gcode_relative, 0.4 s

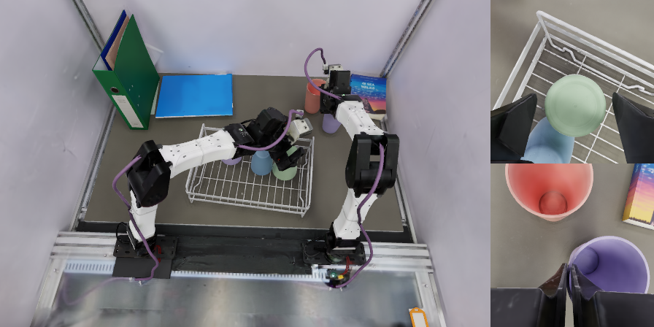R 505 -303 133, 72 -6 -69, 2 -99 10, 5. L 284 -155 169, 28 -75 -61, -94 -35 0, 85. Camera -191 -28 970, 47 2 -88, 3 -100 0

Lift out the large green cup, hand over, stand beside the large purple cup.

T1 G91 G1 X-0.1 Y0.2 Z-4.4 A0.3 B-0.2 C-0.4 S0.0
T2 G91 G1 X0.2 Y0.0 Z-10.2 A0.0 B0.0 C0.0 S86.1
